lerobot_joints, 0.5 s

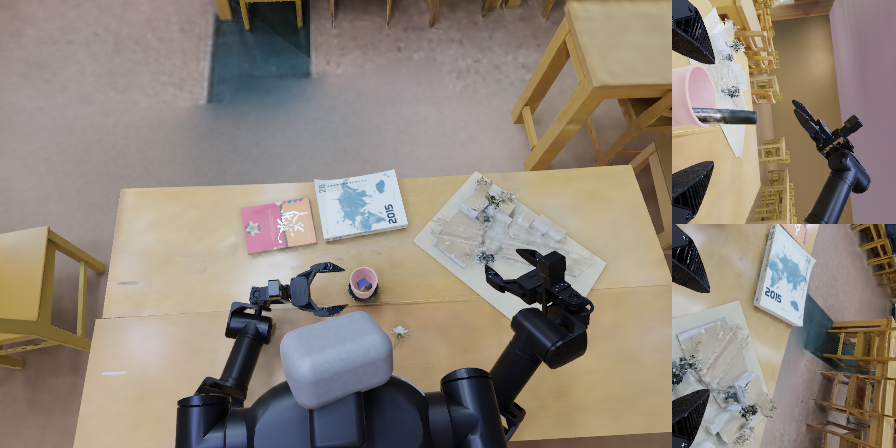R joints 3 -9 -47 -129 32 48 92, 381 -455 243, 76 29 -59, 36 -93 1, 92. L joints -9 11 -21 -66 16 -31 -75, 355 -55 150, 0 -100 9, -99 -1 -12, 92. Camera 27 -9 1383, 39 -2 -92, -8 -100 -1
{"right_j1.pos": 3.2, "right_j2.pos": -8.5, "right_j3.pos": -46.9, "right_j4.pos": -128.6, "right_j5.pos": 31.6, "right_j6.pos": 48.3, "right_j7.pos": 91.9, "right_grip.pos": 100, "left_j1.pos": -8.7, "left_j2.pos": 11.2, "left_j3.pos": -20.7, "left_j4.pos": -65.7, "left_j5.pos": 15.5, "left_j6.pos": -31.0, "left_j7.pos": -75.4, "left_grip.pos": 100}

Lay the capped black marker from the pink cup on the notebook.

{"right_j1.pos": 3.2, "right_j2.pos": -8.5, "right_j3.pos": -46.9, "right_j4.pos": -128.6, "right_j5.pos": 31.6, "right_j6.pos": 48.3, "right_j7.pos": 91.9, "right_grip.pos": 100, "left_j1.pos": -7.5, "left_j2.pos": 13.9, "left_j3.pos": -26.0, "left_j4.pos": -77.1, "left_j5.pos": 7.5, "left_j6.pos": -21.0, "left_j7.pos": -65.0, "left_grip.pos": 39}
